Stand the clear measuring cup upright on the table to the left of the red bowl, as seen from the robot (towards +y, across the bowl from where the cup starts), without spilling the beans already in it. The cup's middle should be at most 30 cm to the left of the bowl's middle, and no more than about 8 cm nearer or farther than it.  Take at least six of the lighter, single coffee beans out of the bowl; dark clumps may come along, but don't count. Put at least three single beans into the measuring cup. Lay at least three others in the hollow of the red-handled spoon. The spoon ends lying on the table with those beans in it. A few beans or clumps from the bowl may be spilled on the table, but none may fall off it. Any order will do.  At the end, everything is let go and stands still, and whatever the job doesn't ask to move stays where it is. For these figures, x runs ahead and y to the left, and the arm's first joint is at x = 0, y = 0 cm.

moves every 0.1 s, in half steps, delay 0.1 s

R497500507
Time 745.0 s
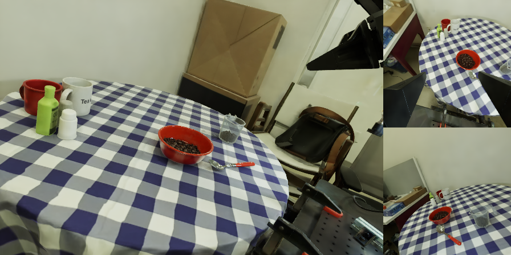C523 R549506346434567534546500589085

R490502522500504498500
R479506544501508496500
R470510570501510492500
R464520594500512490500
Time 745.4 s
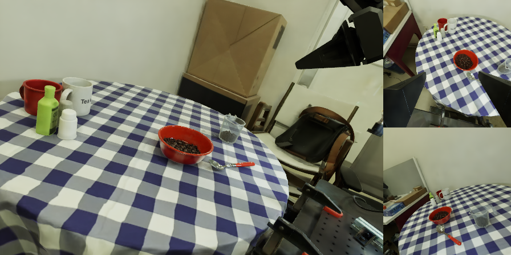C523 R546507353437569537550499587085

R463528614500514490500
R467544632500516488500
R476558649500518486500
R485570657498518486500
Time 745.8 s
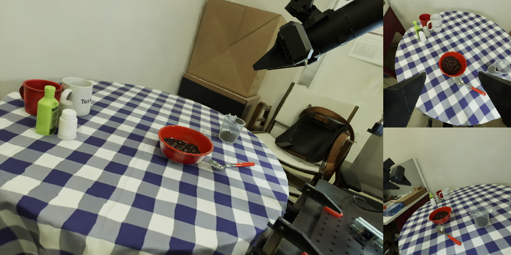C523 R540515377448574543559495581085

R498584663498520486500
R513596662496520489500
R528604656496518489500
R540608643494516489500
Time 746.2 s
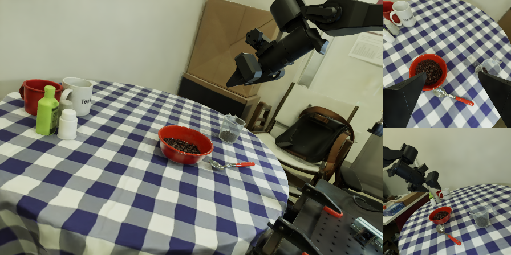C523 R541533409461579547568491572085

R547604626494514491500
R549596605496512491500
R545582583497510492500
R539562558497508494500
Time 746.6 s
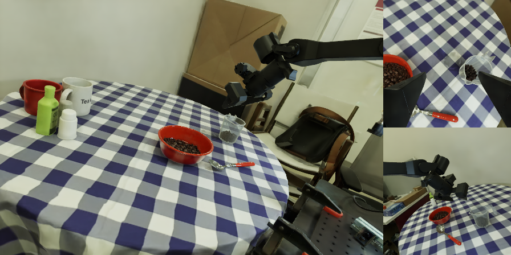C523 R549552431470583547574489566085

R524538534
R508514513
hold
hold
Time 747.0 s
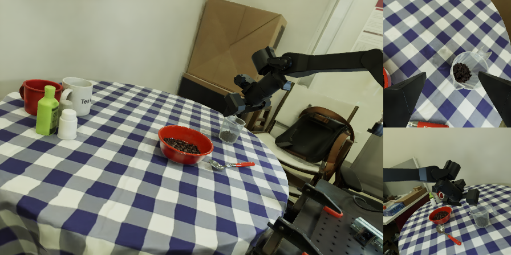C523 R555561439474585547576488564085

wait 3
R497508507500500502494
R496520513500500502494
R495526517500500502488
R497526517502500502488
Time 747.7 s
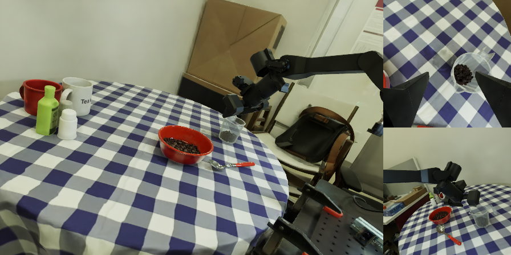C523 R554563439473584547576489564075

R496520513502500502488
R494524511500500500488
R494528509500500500488
R492528510500500500488
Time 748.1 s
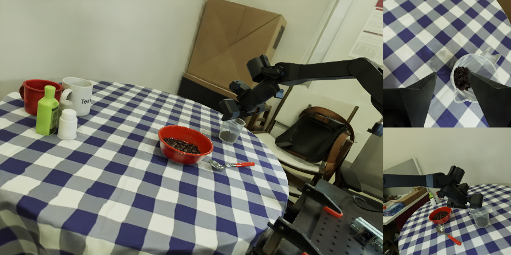C523 R553569442472584547576489564047

R491530508500500500488
R495516505500500500488
R498506502500498500488
R498498502500498500488
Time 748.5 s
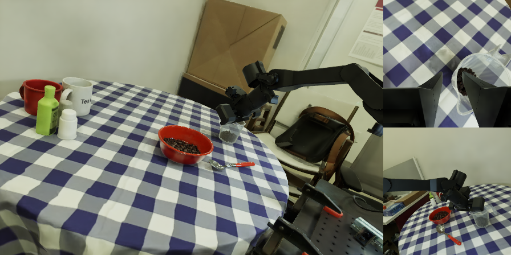C523 R552573443472584547576489564027

R500498500500500500488
R500502500500500500495
R498500498500500500490
R500498500500500500496
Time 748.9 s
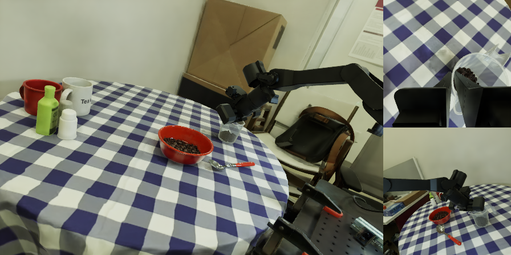C523 R552573444472584547576489564003

hold
hold
R504490497500500500504
R506476497
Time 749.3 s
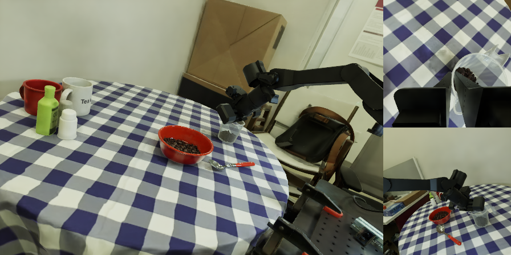C523 R552573444472584547576489564003

R508472497
R508470497
R508470497
R507470495
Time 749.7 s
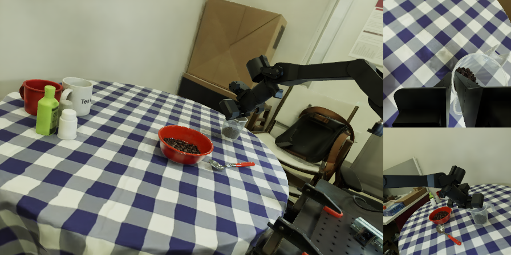C523 R553567443472584547576489564003

R505474495
R508470497
R508472497
R508468497
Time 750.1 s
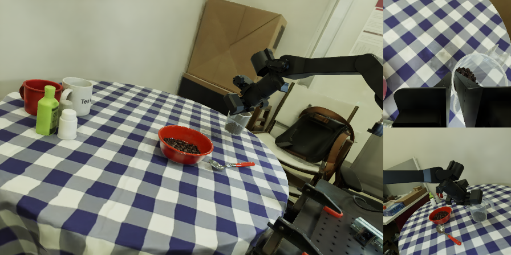C523 R555562442472584547576489564003

R505468495
R508468497
R508470497
R505474495
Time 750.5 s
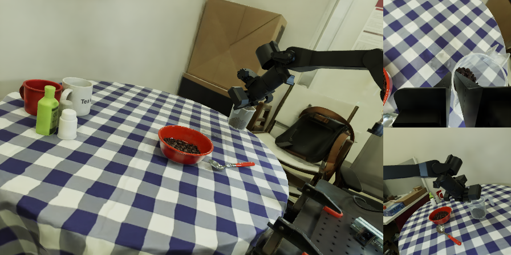C523 R556557441472584547576489564003

R504484497
R502494500
hold
hold
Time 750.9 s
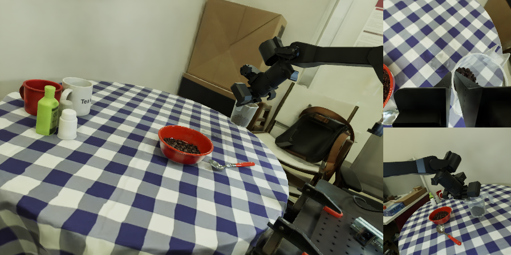C523 R557553441472584547576489564003

hold
R486498492
R449502466498496498500
R398502427496492499500
R356498387496490501500
R335502350496488499500
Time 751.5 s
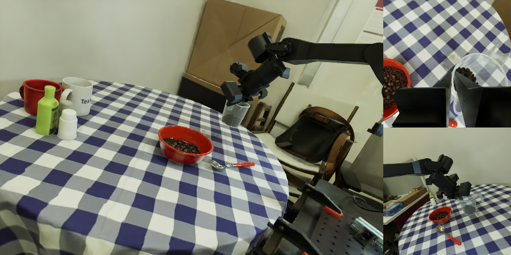C523 R543554431471585545573490567003

R332504319498486498500
R335500294498484500500
R355498280498484500500
R382498279500484500500
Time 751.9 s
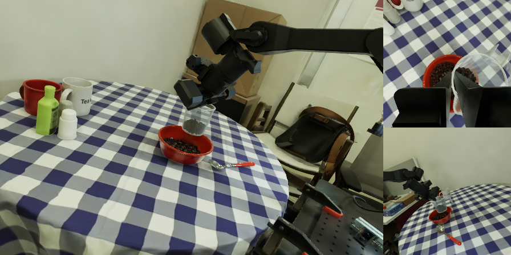C523 R510554393467585540565490575003

R410498291502486500500
R437498316502488502500
R461498361500492502500
R481500418
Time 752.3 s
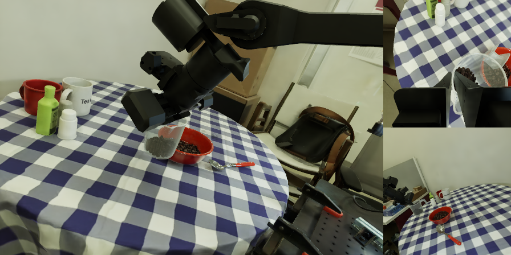C523 R493553353463585538558489581003

R495500470
hold
hold
hold
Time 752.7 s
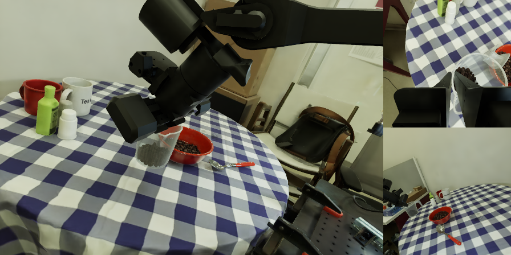C523 R492553346463585538557489581003

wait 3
R502512500
R500524500
R500530500
R500530500
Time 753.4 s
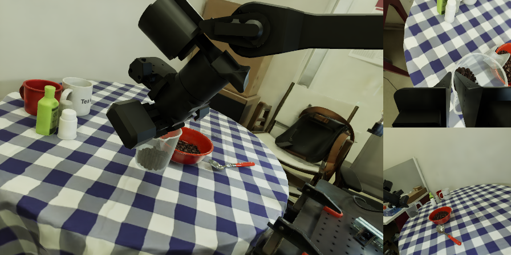C523 R492556346463585538557489581003

R500530500
R500532500
R500520500
R500520500
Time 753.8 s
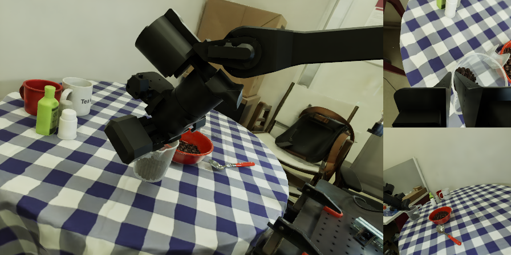C523 R492561346463585538557489581003

R500524500
R500530500
R500532500
R500530500
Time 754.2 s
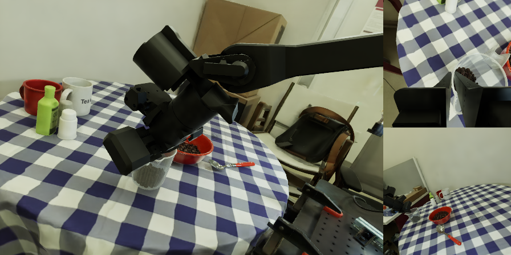C523 R493566346463585538557489581003

R500530498
R500520502
R500512502
R498508498
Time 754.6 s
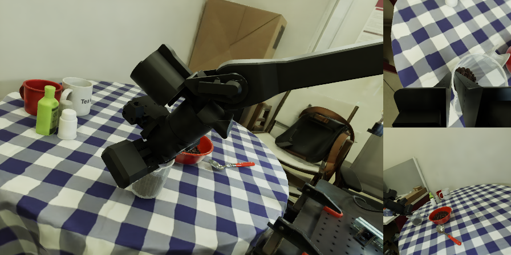C523 R493571346463585538557489581003

R500510500
R500510498
R500506498
hold
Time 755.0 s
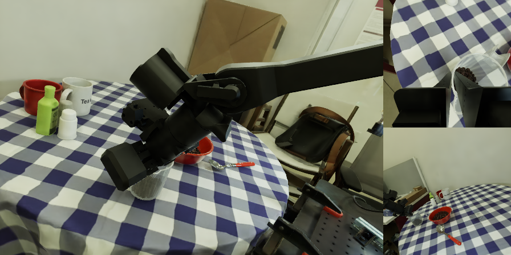C523 R493572346463584538558489581003

R500502500500498500523
R500502500500498500523
R500504500500500500517
hold
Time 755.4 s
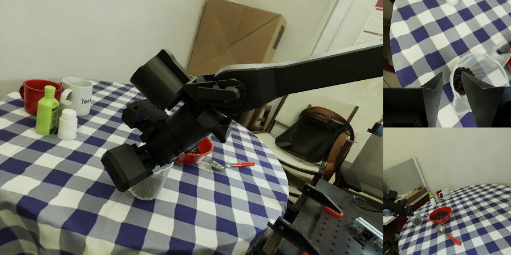C523 R493573346462585538557489581028

hold
hold
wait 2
R504488497
R507478493
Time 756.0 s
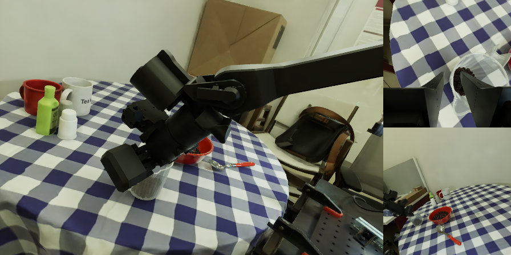C523 R493573347462584538557489581026

R511472492
R511472494
R509478494
R507478495500500500494
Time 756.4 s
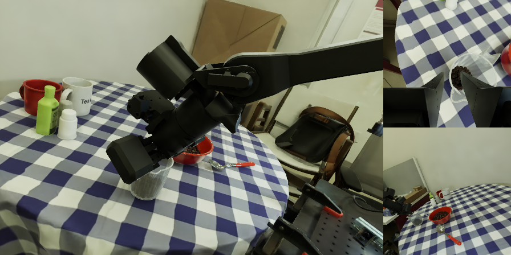C523 R494568345462584538557489581026

R507474495500500500494
R509476496500500500492
R506486497
hold
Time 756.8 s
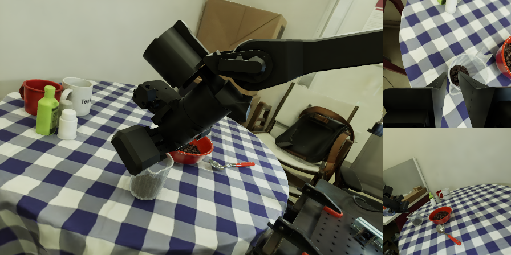C523 R495563344462584538557489581014

R500500500500500500505
hold
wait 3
R505502517500502500500
R517508564498512498500
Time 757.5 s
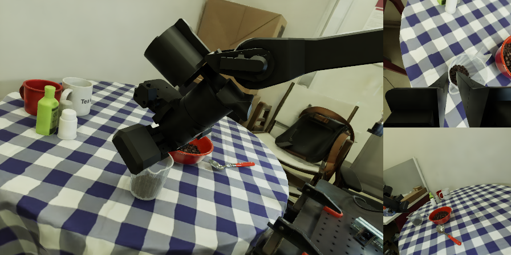C523 R496563344462584538557489581013

R542516623494522499500
R566518667492532499500
R588524687490536500500
R604522685490536502500
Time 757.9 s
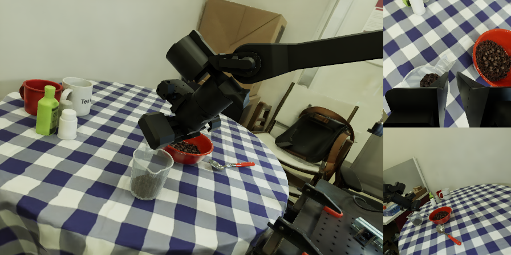C523 R505566370469586540570492571013

R608518664491534504500
R593516626492528503500
R560510575494516503500
R523504528498506502500
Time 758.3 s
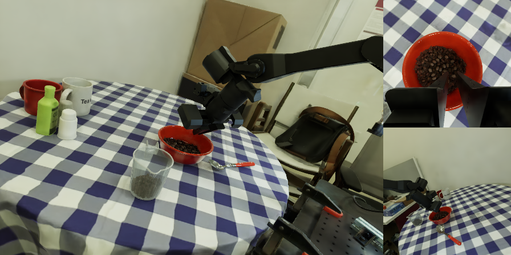C523 R525570400477588541584497554013

R503498504
hold
hold
hold
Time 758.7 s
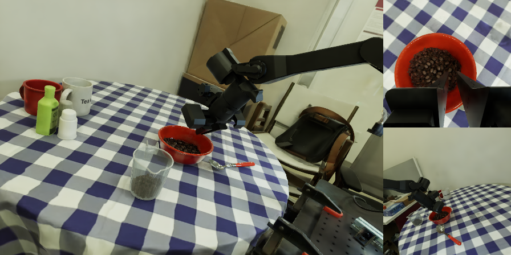C523 R526570401477588540585498553013

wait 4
R499512504
R495522507
R494528509
R491528508
R493520507
